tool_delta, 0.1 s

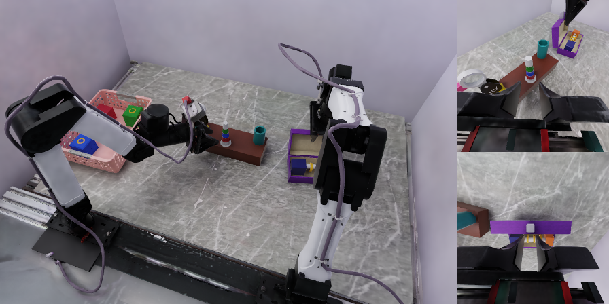R 269 689 606, 3 91 42, 100 0 -7, 27. L -54 694 618, 89 21 41, 41 2 -91, 43. Camera 799, 0 78 62, 100 1 0

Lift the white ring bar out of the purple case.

R481492481508492464525 L500500500500500500501
